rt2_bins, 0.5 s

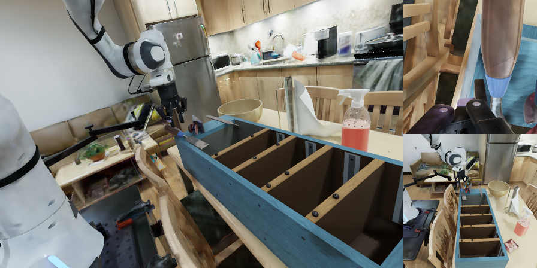R 445 291 235, -1 0 -100, 99 13 0, 43. Camera 164 -440 483, 42 82 -39, 81 -53 -24

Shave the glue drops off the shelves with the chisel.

0 128 128 128 128 128 128 129
